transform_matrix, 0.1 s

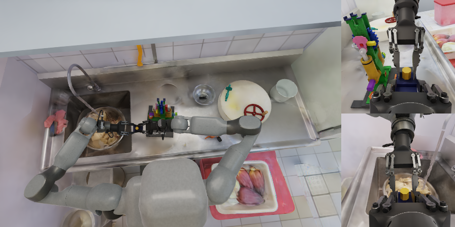R 381 158 211, 12 87 -48, 99 -7 13, 31. L 383 164 195, 1 -86 -52, -99 7 -13, 44. Camera 75 -44 1285, 34 -2 -94, -10 -100 -2
right matrix: -0.083 0.989 0.123 0.381 0.489 -0.067 0.870 0.158 0.869 0.133 -0.477 0.211; gripper: 0.031
left matrix: -0.145 -0.989 0.009 0.383 -0.512 0.067 -0.856 0.164 0.847 -0.129 -0.516 0.195; gripper: 0.044

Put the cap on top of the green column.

right matrix: -0.084 0.989 0.123 0.380 0.488 -0.067 0.870 0.148 0.869 0.133 -0.477 0.217; gripper: 0.032
left matrix: -0.145 -0.989 0.010 0.383 -0.514 0.067 -0.855 0.165 0.846 -0.129 -0.518 0.195; gripper: 0.000
